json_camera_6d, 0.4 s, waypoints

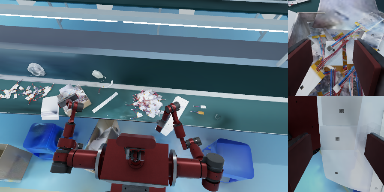R 147 285 1363, -11 65 75, 55 -59 59, 54. L -688 15 1406, -48 -18 86, 79 -51 33, 41. Camera 1335, 1 -53 -84
{"right": {"position": [0.147, 0.285, 1.363], "rotation": [-0.828, -0.477, 0.295, 0.551, -0.591, 0.589], "gripper": 0.054}, "left": {"position": [-0.688, 0.015, 1.406], "rotation": [-0.378, -0.839, -0.390, 0.792, -0.512, 0.332], "gripper": 0.041}}

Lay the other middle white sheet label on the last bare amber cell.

{"right": {"position": [0.146, 0.289, 1.368], "rotation": [-0.828, -0.479, 0.293, 0.551, -0.593, 0.588], "gripper": 0.054}, "left": {"position": [-0.688, 0.015, 1.406], "rotation": [-0.379, -0.839, -0.390, 0.792, -0.512, 0.332], "gripper": 0.042}}
